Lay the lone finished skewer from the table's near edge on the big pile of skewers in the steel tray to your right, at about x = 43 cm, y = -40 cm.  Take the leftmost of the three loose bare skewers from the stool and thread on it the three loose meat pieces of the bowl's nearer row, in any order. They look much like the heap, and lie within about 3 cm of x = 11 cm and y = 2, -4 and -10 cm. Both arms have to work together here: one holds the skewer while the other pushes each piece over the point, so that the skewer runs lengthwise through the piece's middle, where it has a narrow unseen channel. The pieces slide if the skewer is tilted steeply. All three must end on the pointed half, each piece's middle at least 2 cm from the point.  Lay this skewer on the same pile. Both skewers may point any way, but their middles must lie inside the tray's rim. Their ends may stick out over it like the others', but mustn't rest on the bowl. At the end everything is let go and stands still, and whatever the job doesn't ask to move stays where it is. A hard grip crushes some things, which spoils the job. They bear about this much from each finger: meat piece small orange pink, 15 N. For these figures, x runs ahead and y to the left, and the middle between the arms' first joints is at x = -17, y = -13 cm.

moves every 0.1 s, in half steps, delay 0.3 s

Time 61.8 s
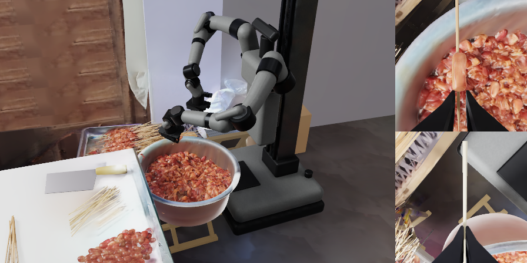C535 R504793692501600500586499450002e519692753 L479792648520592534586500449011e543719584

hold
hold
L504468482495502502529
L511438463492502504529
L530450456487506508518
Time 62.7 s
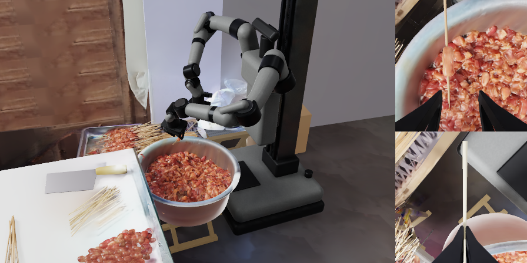C535 R504793692501600500586499450002e519692753 L484783643516594529585501447039e548711580

L545524475482488510500e536496483
L541540485487480508500
L540556489486472504500
L534560495489468502500
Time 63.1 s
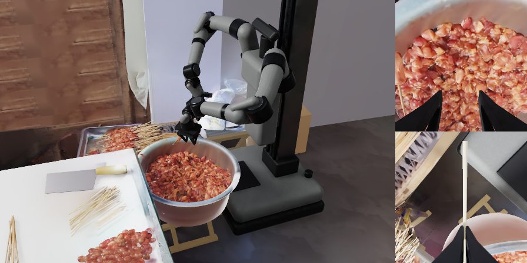C535 R504793692501600500586499450002e519692753 L496787638510598516586500448039e557706575

L524556504490468505500
L513534507495482502500
L514530513497486501500
L510534508494482504500
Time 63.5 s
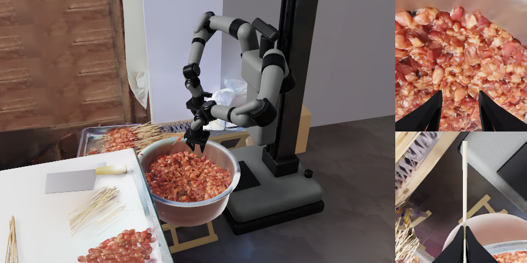C535 R504793692501600500586499450002e519692753 L504798634504600507595498469039e559709574

L514538509495482502500
L513524511500492500500
L504516506499492502500
L504518501497490503500
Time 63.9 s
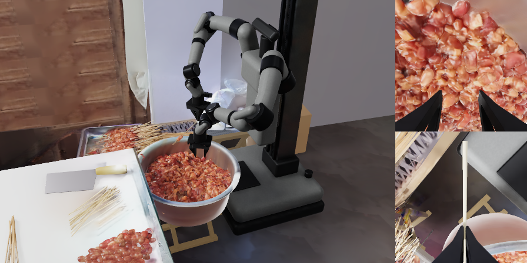C535 R504793692501600500586499450002e519692753 L507805635502600503598499483039e557714575

L506522506497490501500
L508520507498492499500
L504516506499492502500
L505516504499492502500e503528503
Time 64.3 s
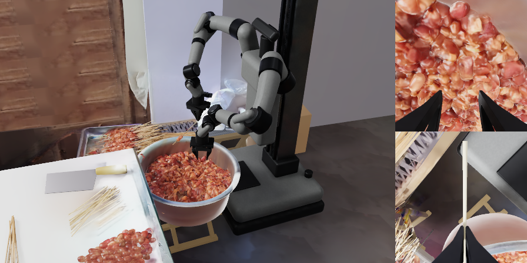C535 R504793692501600500586499450002e519692753 L508808635501600502599499490039e556718576

L507518505497492501500
L507516505
L500506506
L499504502
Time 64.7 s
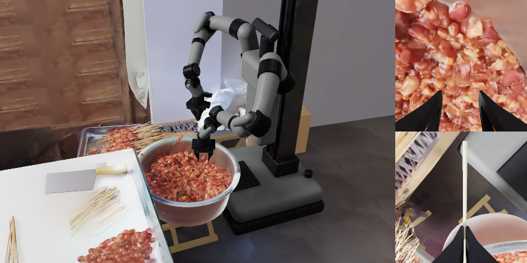C535 R504793692501600500586499450002e519692753 L510811635500600500600500496039e556722577

L499504502
L497504501
L497504501
L499502502
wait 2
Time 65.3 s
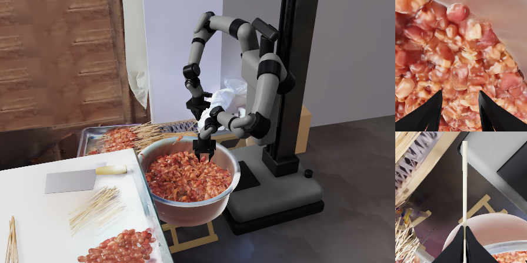C535 R504793692501600500586499450002e519692753 L510812636500600500600500498039e556723577

hold
L497506503
L496512505
L497512503
L497512501
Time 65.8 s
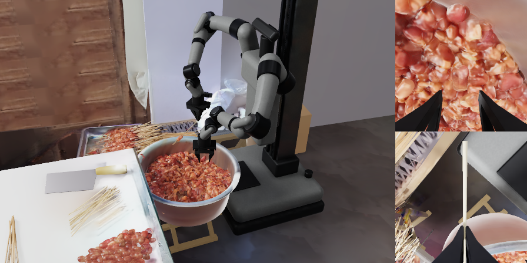C535 R504793692501600500586499450002e519692753 L510812636500600500600500497039e556724577

L496512501
L498510499
L498510499
L497512497
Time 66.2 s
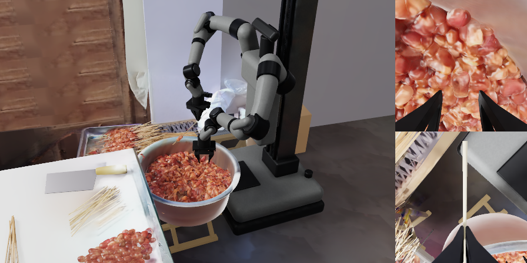C535 R504793692501600500586499450002e519692753 L510815637500600500600500497039e555726578

L499514497
L498514499
L497514501
L497514501
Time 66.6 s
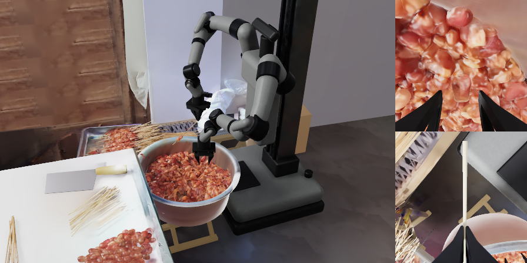C535 R504793692501600500586499450002e519692753 L510817637500600500600500498039e555727578

L500510500
L499508502
L498506499
L498508499
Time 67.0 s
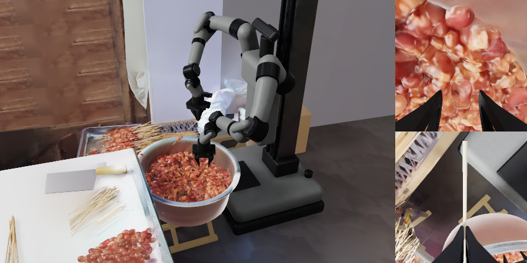C535 R504793692501600500586499450002e519692753 L510819637500600500600500498039e555729579

L498508499
L498508499
L500500500
hold
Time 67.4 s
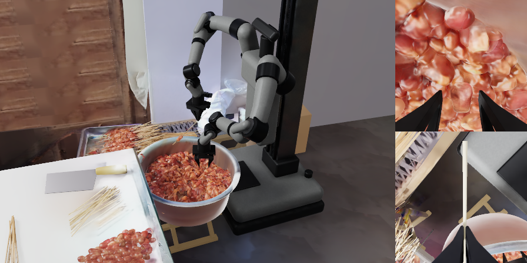C535 R504793692501600500586499450002e519692753 L510820637500600500600500498039e555729579

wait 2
L498500499500500500495
L498500499500500500495
L500500500500500500495
L500500500500500500495
L500500500500500500495
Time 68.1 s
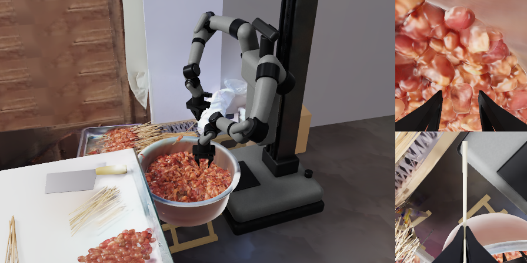C535 R504793692501600500586499450002e519692753 L510820637500600500600500498038e555730579

L500500500500500500495
L501502498500500500495
L501502498500500500495
L501502498500500500495
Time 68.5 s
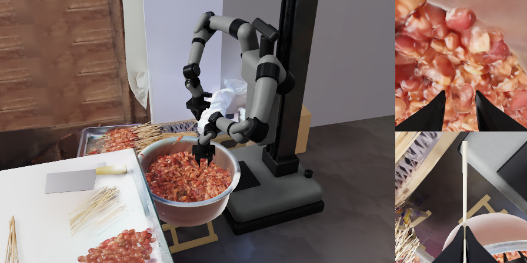C535 R504793692501600500586499450002e519692753 L510820637500600500600500498032e555730579

L501502498500500500495
L501502498500500500495
L503502499500500500495
hold
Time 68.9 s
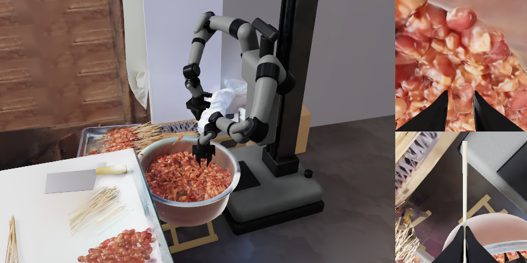C535 R504793692501600500586499450002e519692753 L509820637500600500600500498026e555730579

hold
hold
L500500500500500500508
hold
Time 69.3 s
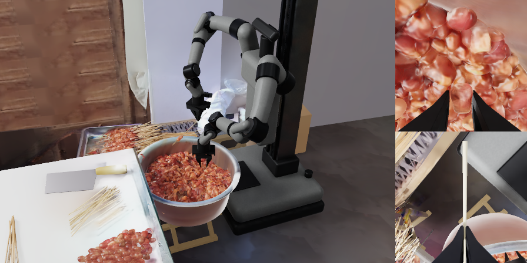C535 R504793692501600500586499450002e519692753 L509820637500600500600500498024e555729579

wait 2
L492460493500504500500
L483420488500510500500
L457408466498522499500
L433422443497530501500
L430434427496532501500
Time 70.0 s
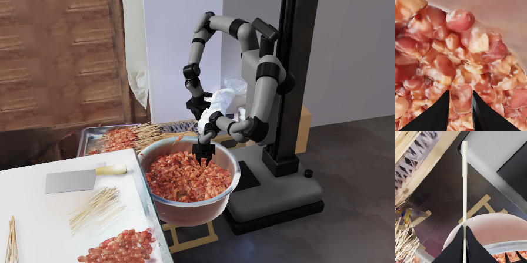C535 R504793692501600500586499450002e519692753 L509817637500600501600500495024e555727578

L433440424494530498500
L430440433496530499500
L426440438496532499500e502478494
L429452454496524499500e489498500
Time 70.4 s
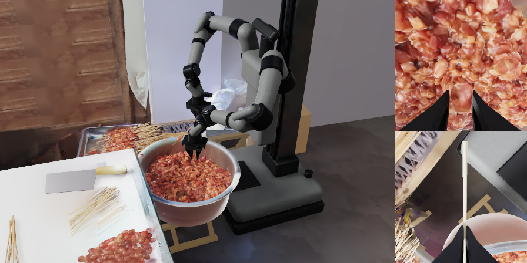C535 R504793692501600500586499450002e519692753 L498802629499600502596501472024e557713575

L431470467496514499500
L445486481498512495500
L440490507501510498500
L434490513
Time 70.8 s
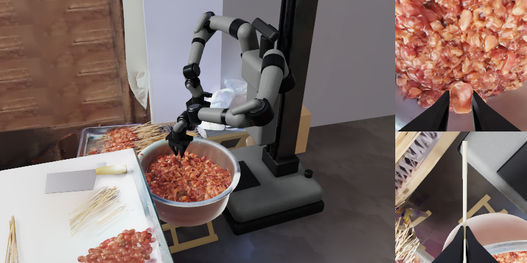C535 R504793692501600500586499450002e519692753 L482791618498600500589502454024e556708575

L440496513
L461500514
L486500523
L501502528
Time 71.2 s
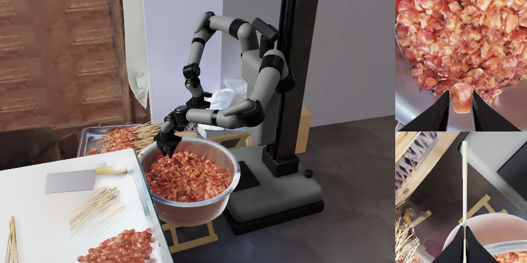C535 R504793692501600500586499450002e519692753 L470790617499600500587501450024e549711578

L503502527
L506502525
L505502521
L505500517
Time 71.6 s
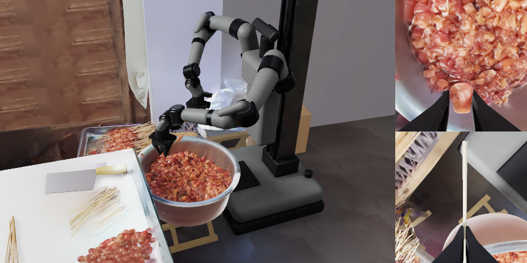C535 R504793692501600500586499450002e519692753 L466791621498600501586502450024e545713581

L503498516
L505500517
L505500517
L504498512
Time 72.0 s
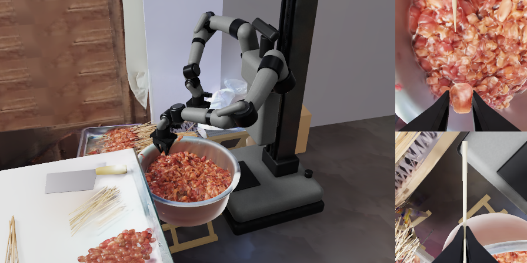C535 R504793692501600500586499450002e519692753 L467792625498600501586502450024e545714582

L502496505
L500496500
hold
hold
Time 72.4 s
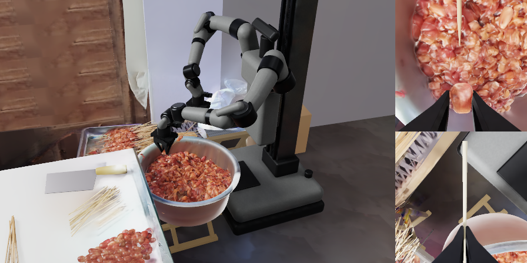C535 R504793692501600500586499450002e519692753 L467792627499600501586502449024e544715583

L502496501
hold
L499496502
hold
hold
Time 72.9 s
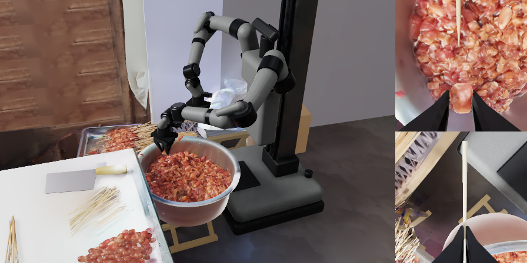C535 R504793692501600500586499450002e519692753 L467792627499600500586501450024e544715583

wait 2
L502502505500502500500
L503504510
L503504510500504500500
L507502511
L509500512
L506502508
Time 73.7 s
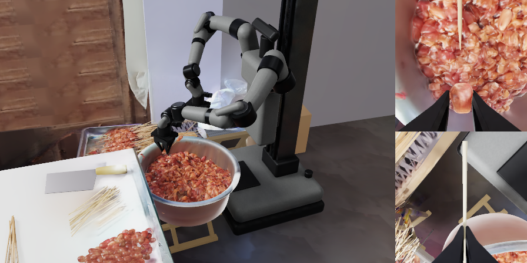C535 R504793692501600500586499450002e519692753 L467792628499600500586501449024e544715583

L504502506
L507502509
L507502509
L503500503
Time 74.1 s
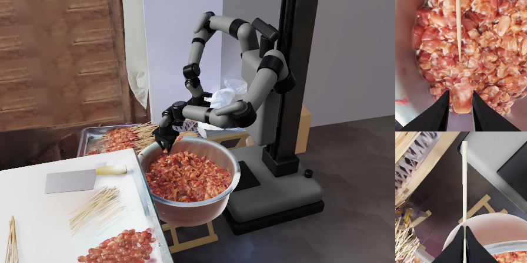C535 R504793692501600500586499450002e519692753 L469792630499600500585501448024e543715583

L498500499
hold
hold
hold
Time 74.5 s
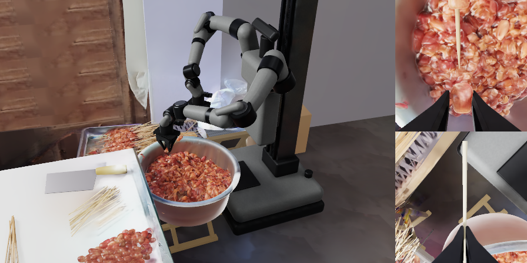C535 R504793692501600500586499450002e519692753 L470792632499600500585500448024e543715583

hold
L501500503
L506502508
L507502511
L507498515
L505498515
L505498515
L505498515
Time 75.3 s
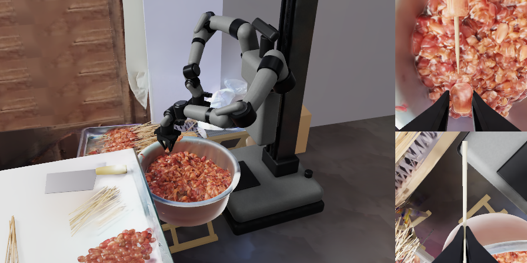C535 R504793692501600500586499450002e519692753 L471793633500600500586500448024e543715583

L505498515
L506498513500500500500
L506498513
L508498513500498500500
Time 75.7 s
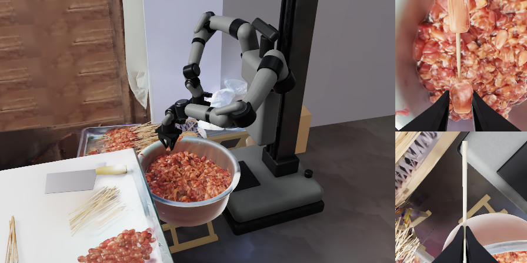C535 R504793692501600500586499450002e519692753 L472793635500600500586500448024e543715584

L507498515
L508498513
L508498513
L508498513
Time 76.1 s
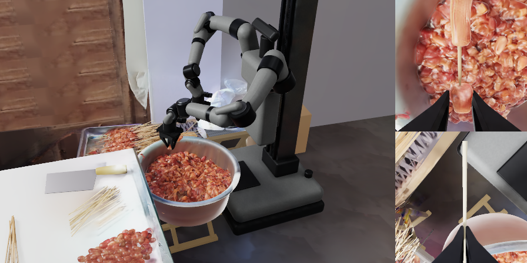C535 R504793692501600500586499450002e519692753 L473793637500600500586500450024e543715584

L508498513
L508498513
L508498513
L507498515
